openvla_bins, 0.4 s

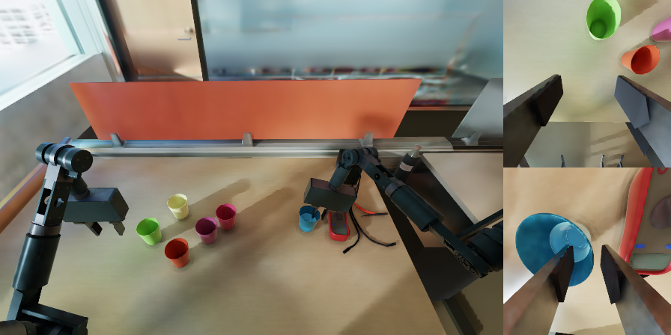R 246 175 881, -13 72 68, 98 22 -5, 28. L -405 177 681, 1 73 69, 100 -1 0, 59. Base. Camera 809, -1 -74 -67

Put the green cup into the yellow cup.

140 109 84 130 127 128 255 132 132 190 128 94 74 91 128 128 129
